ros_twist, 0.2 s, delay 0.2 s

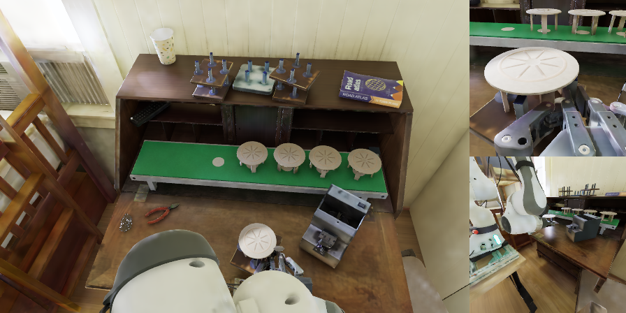R 324 -301 99, 97 -3 -25, -3 -100 -2, 14. Camera -18 -202 947, 64 -1 -77, -6 -100 -4

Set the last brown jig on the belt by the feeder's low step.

twist: {linear: {x: -0.091, y: -0.103, z: -0.043}, angular: {x: 0.01, y: 0.00, z: -0.23}}
gripper: {position: 0.000}
